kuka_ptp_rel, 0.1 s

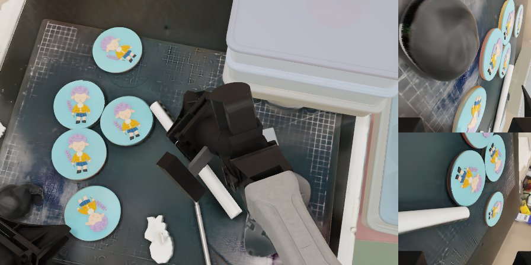R joints 30 128 96 -14 -24 -112, 507 81 80, 35 67 -66, 32 58 75, 30. L joints 40 75 15 4 49 -43, 240 257 33, 76 -34 -55, 51 -20 84, 28. Camera 216 16 893, 28 5 -96, 19 -98 0

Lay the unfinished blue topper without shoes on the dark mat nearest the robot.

R: GRIP(29.5)
L: PTP_REL {A1 1.15, A2 -3.20, A3 2.12, A4 -7.04, A5 0.22, A6 1.70}
L: GRIP(28.5)
